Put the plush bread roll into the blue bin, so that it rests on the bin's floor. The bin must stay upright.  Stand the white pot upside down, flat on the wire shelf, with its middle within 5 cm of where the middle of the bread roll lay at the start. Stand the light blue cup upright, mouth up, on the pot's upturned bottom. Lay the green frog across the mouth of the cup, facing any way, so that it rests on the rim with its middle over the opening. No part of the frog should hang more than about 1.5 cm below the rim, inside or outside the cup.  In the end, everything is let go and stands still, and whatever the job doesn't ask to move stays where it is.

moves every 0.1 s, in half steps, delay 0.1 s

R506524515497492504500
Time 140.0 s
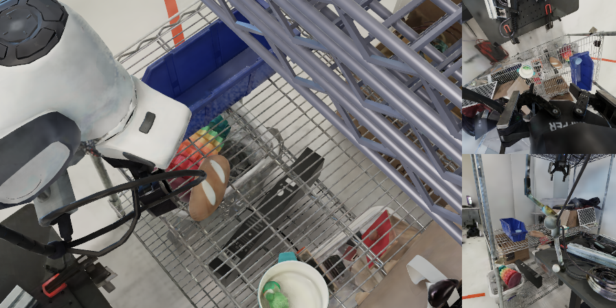C563 R480678332519597512463496593089e379597243

R512550532497486508500
R516572546494478511500
R523582557496474514500
R528584564496472514500
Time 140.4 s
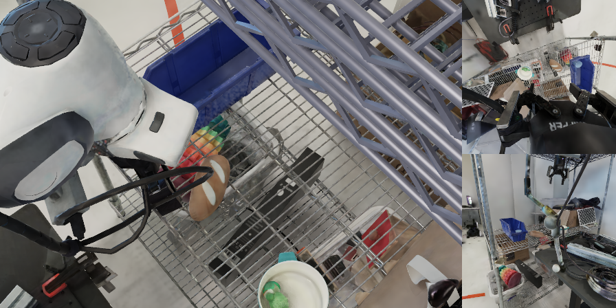C563 R480685334516598510459497591089e383596247

R531580569498472514500
R533578569498472514500
R533576569498472514500
R533576569498474514500
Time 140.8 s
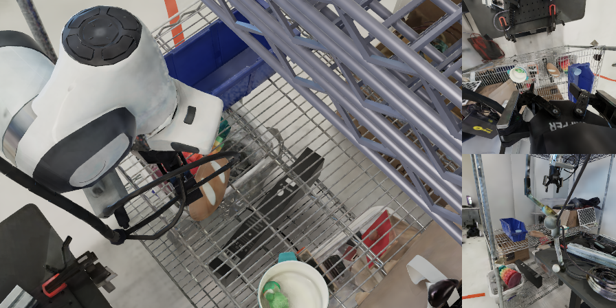C563 R482696341509599509449497586089e393596254

R531576569498474514500
R531578571498472514500
R531578571498472514500
R533578571498472516500
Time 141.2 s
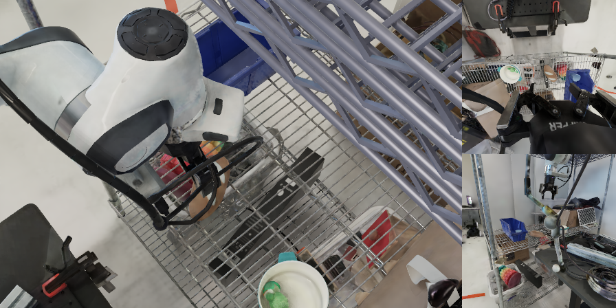C563 R485710349501600506438496578089e406600265

R533578571498472516500
R531578571496472516500
R527578570496472516500
R525578570496472516500
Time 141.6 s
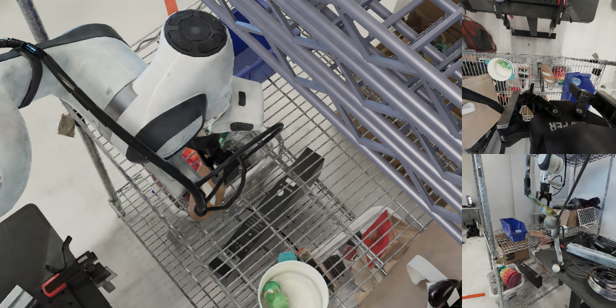C563 R488722357494600504429493570089e418606274

R525578568494472515500
R528578566494472517500
R530578566494472515500
R532578565494472515500
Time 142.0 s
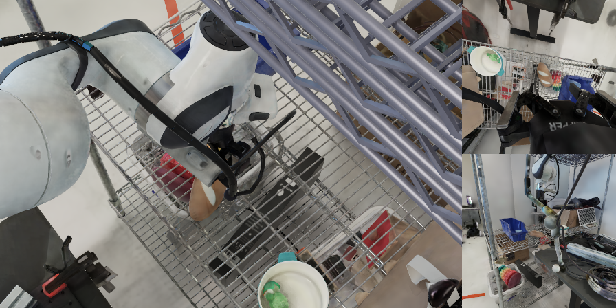C563 R490733364487599501423490562089e427614282

R534580565492472513500
R534580563492470513500
R534574561492472513500
R530556550495478509500
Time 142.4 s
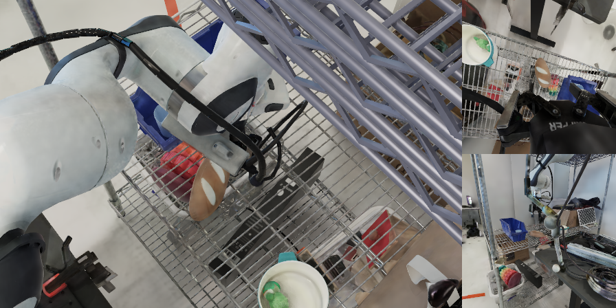C563 R493747373480598495416485552089e437628292

R529546544497482508500
R525538538497482506500
R524530533497484506500
R520526529497484506500
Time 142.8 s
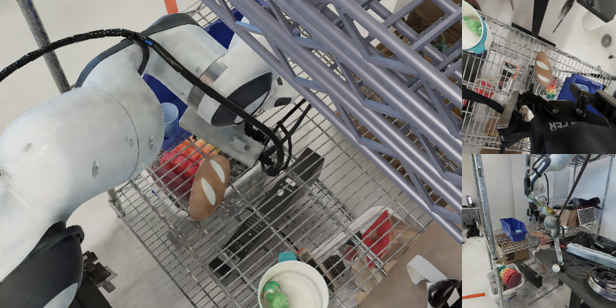C563 R495755378476597492413482545089e442639298

R519522527497486506500
R517518522497488504500
R516516520498490502500
R516514518498490502500
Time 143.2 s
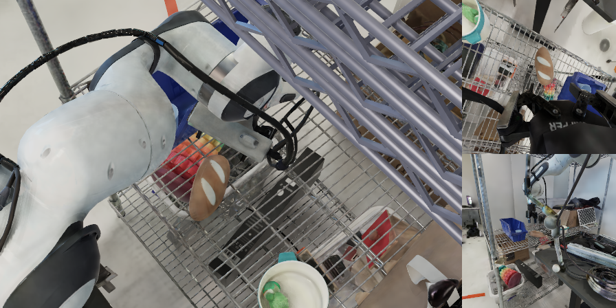C563 R496759381474596491411480541089e444647301

R514512516498490502500
R514512514498490502500
R513508512498492502500
R511502508498492502500
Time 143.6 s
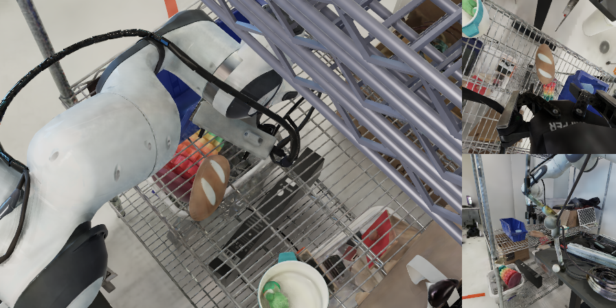C563 R497761383473596490411479540089e444651303

R509498505498494500500
R508496503
R506494503
R506494501
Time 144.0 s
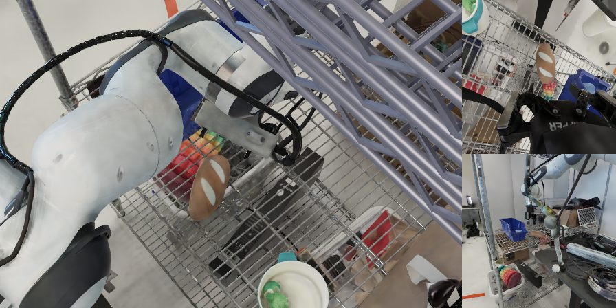C563 R498762384473596489410479539089e445654303

R504496503
R504498503
hold
hold
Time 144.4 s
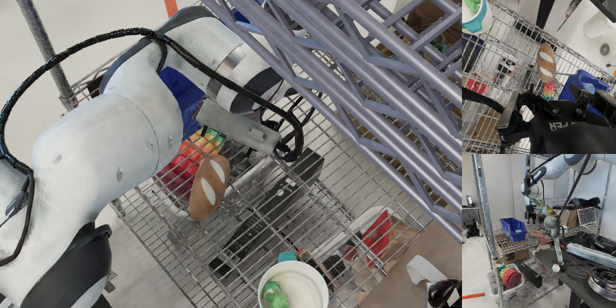C563 R498761384473596488409480537089e445655304

hold
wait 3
R496522501500498500500
R494546503500496500500
R490566501
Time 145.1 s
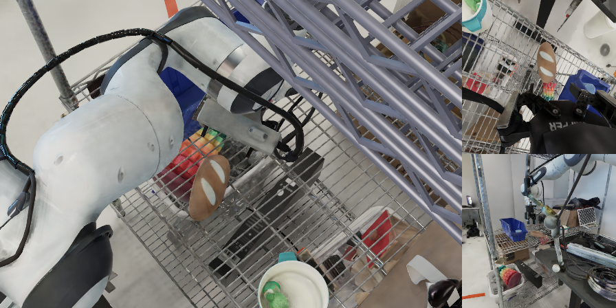C563 R498762384473596487409479537089e445656304

R490574503500496500500
R495558505
R497548506
R499538506
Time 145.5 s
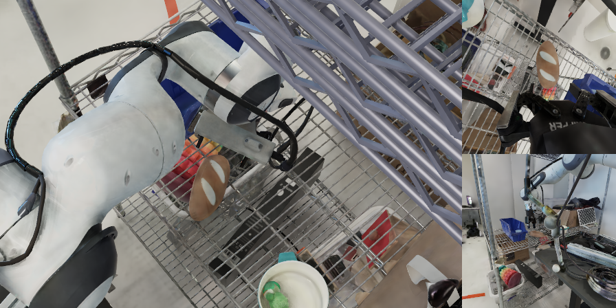C563 R495772383472595485409479535089e445660305

R499532504504500497500
R502524502
R500522500
R498522500
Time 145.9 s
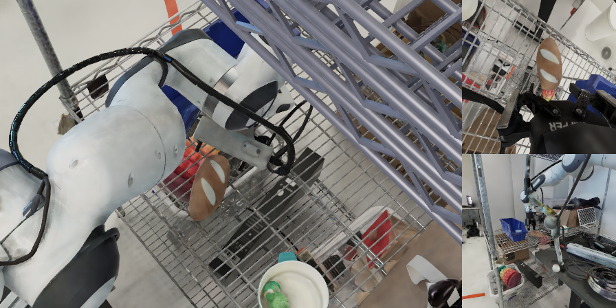C563 R495776383472595485409478535089e445662306

R496522497
R494524497
R495524495
R495522495
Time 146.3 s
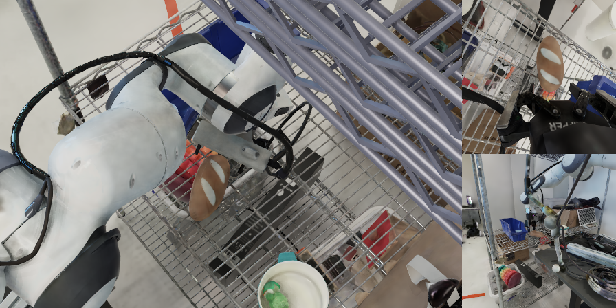C563 R494778383472595486409478535089e445663306

R496516497503500496460
R498510498503500496460
R500506500503500496460
R500504500503500496460
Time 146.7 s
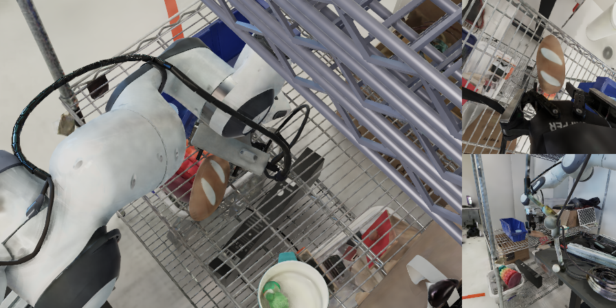C563 R494780382472595486409479534070e445663306

R500504498503500496460
R500504498503500496460
R500502498502500498460
R499500496502500498460
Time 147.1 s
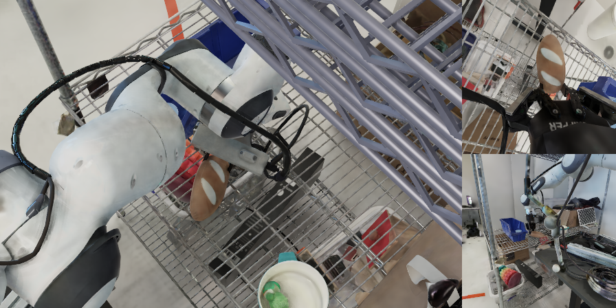C563 R494781383473595486408479534048e445663306

R499498496502500500460
R499498494
R499498494
R499498494
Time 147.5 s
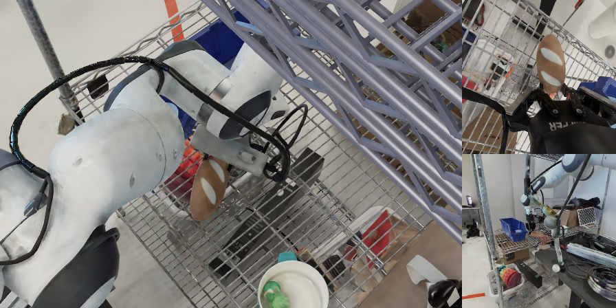C563 R494781383474596487408480534048e445662306

R501498496
hold
hold
hold
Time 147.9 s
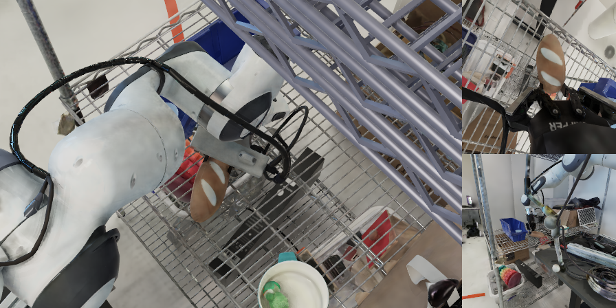C563 R494781382474596487408479534048e446662305

hold
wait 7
R497456504500502498490
R499412506
R500374514502510488490
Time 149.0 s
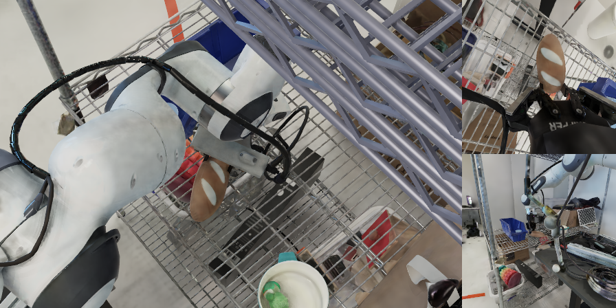C563 R494779383473596488408479534048e445660305

R496350518504518482490
R491344521505526474490
R487348523506532471490
R486360530508534467490
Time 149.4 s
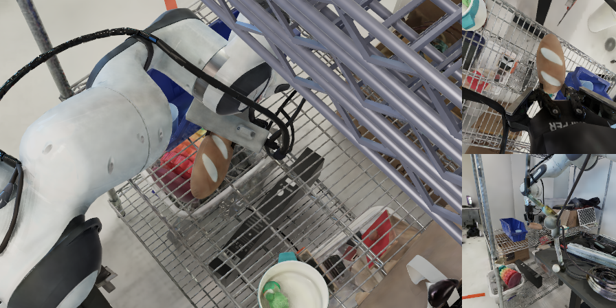C563 R496758388479598493409484539048e442648303

R489372535511536463490
R496394550513538461490
R500414563515538462490
R505444573517534464490
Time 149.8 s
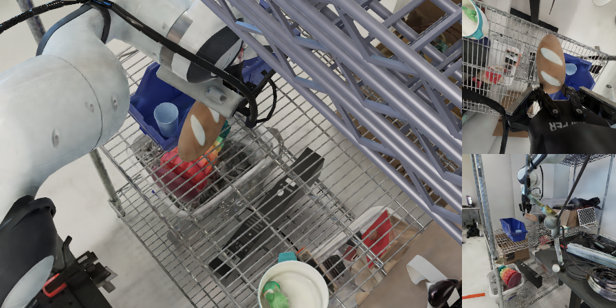C563 R494740395491600501414492551048e435635300

R507468582519530466490
R511484574518526472490
R512496578518524472490
R515500583518524474490
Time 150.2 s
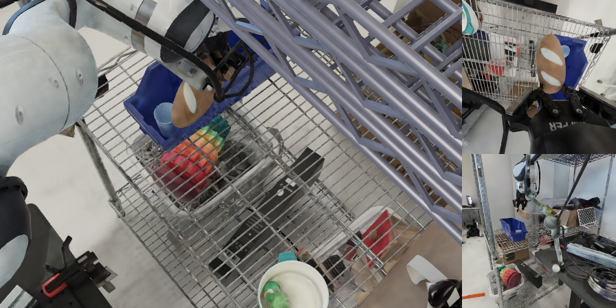C563 R494731409507599511422498563048e429631303

R517504585518522474490
R517508571515516480490
R519508567514514482490
R522506563513514481490
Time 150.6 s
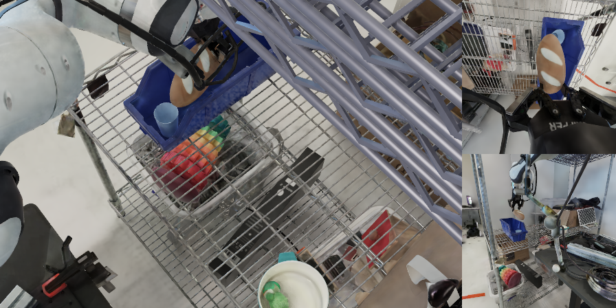C563 R493731418516597518428499569048e426633306

R523504559513512481490
R519504557510512483490
R516504550510510485490
R516504546508508487490
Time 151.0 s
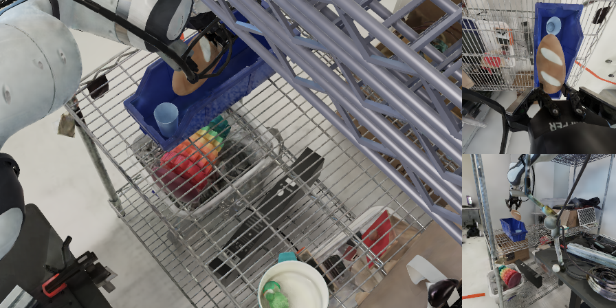C563 R494731424521595521431499572048e425636309

R517504543508508487490
R517504541508508487490
R515504540508508487490
R513504538508506487490
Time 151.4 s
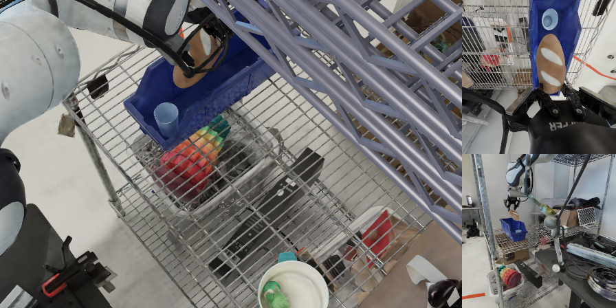C563 R495731428524594523433499574048e424638311

R512504532508506489490
R513504526505504491490
R514504520505504493490
R514504518503504492490
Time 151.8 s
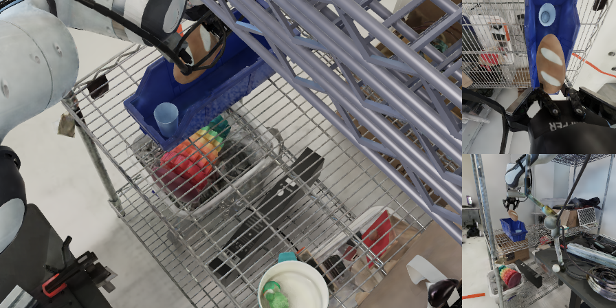C563 R495731430525594524434499575048e424639312

R512504518503504492490
R510504517503504492490
R508504515503502492490
R504504513
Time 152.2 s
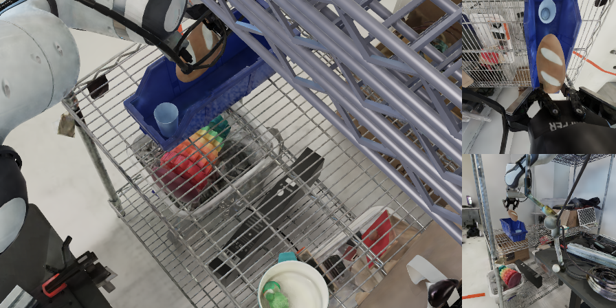C563 R496731431528593524435499576048e424640312

R503502506
hold
hold
R500496498
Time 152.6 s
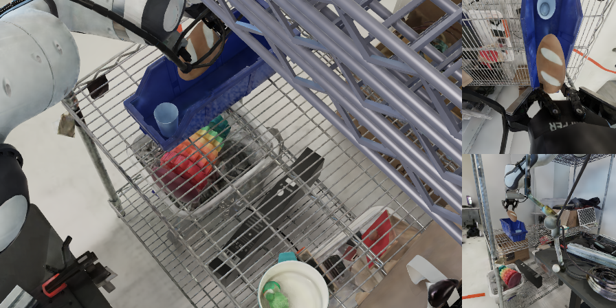C563 R496731432530592525435500576048e424642313

R498498498
hold
R499500496
R498500498
R498500498
R498500498
R499500496
R499500496
R498500498
R498500498
R498500498
R499500496
R499500496
R499530496503500496490
R499560496507500493490
R499582496509500489490
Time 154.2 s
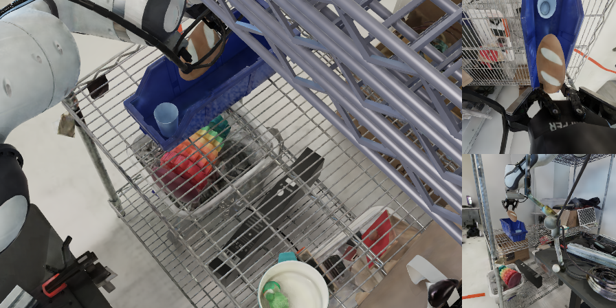C563 R496732432530592526435500576048e424642313

R499598496509500489490
R498598500507500491490
R500576502505500495490
R503564504
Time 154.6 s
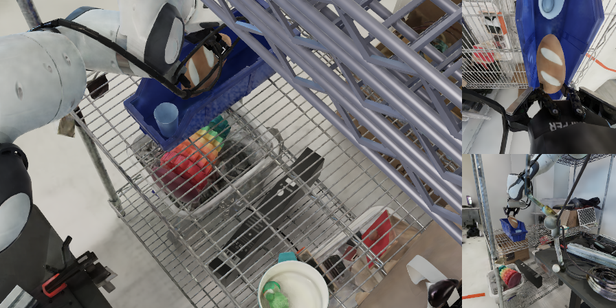C563 R496746431533590529434500575048e424645315

R505550507
R507544509
R507538511
R506526513
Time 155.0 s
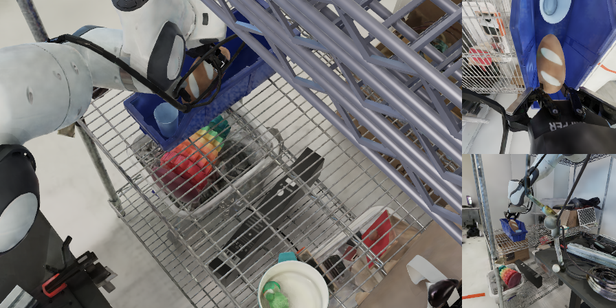C563 R495754430533590529434500575048e424648316

R508522513
R510518515
R510520515
R510522515
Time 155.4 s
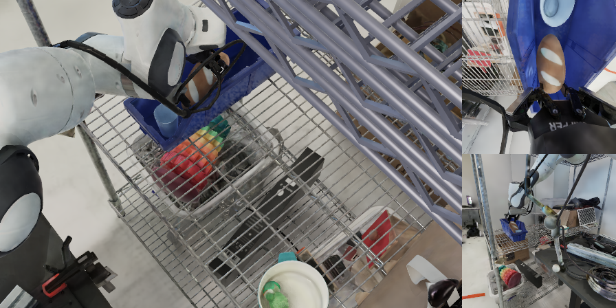C563 R495758430533590529434500575048e424650317

R510524515
R510524517504502497490
R510518517504502497490
R510510517
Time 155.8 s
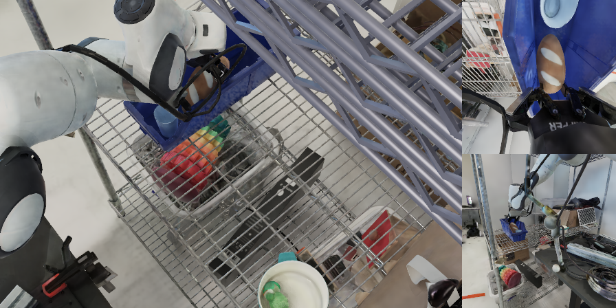C563 R495760429533590529434500575048e425652317

R510506515
R510502515
R510502515
R510502515
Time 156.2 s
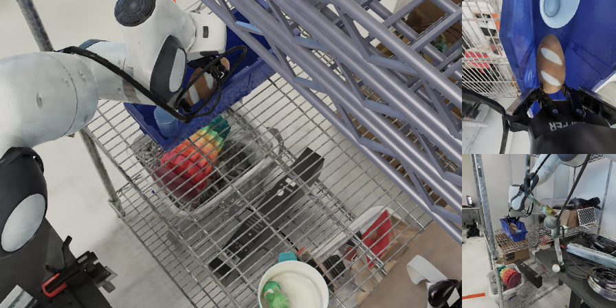C563 R495761430533589530434500575048e425653318

R508504513
R505504509
R503502504
R502500502
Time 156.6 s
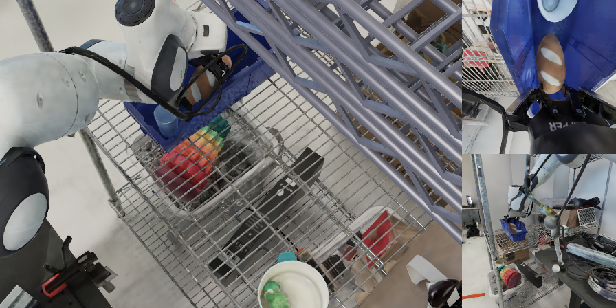C563 R496762431535589531434500575048e425655318

hold
hold
hold
hold
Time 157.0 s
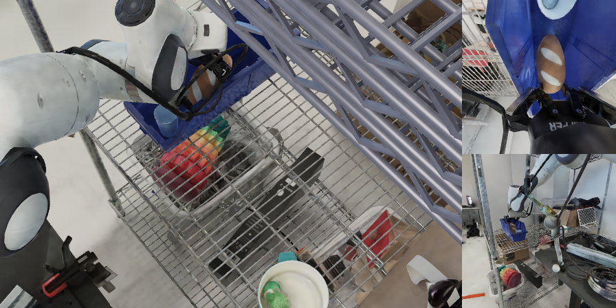C563 R496762432535588531434500575048e425655319

R499500496
R499500496
R499500496
R499500496
R499500496
R499500496
R499500496
R499500496
R499500496
R499500496
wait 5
R498496498500500500514
R498496498500500500510
R498498500500500500510
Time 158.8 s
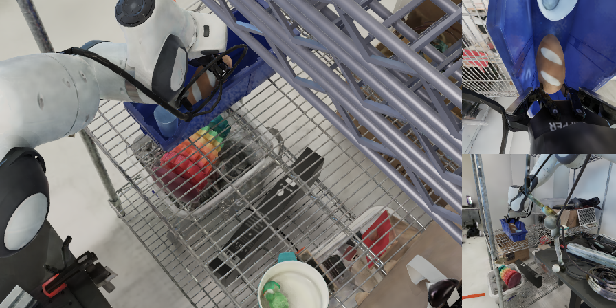C563 R496762432535589531434500575051e425655319

R500498500
hold
hold
hold
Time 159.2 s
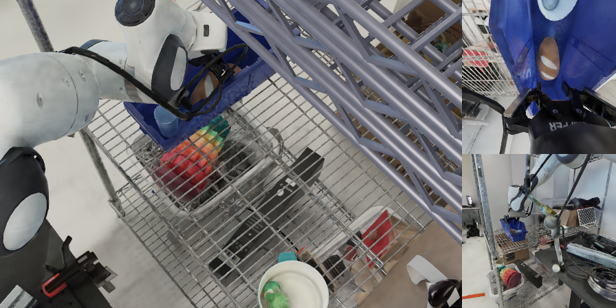C563 R496761432535589531434500575057e425655318

hold
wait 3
R500474500
R500446500
R500406500
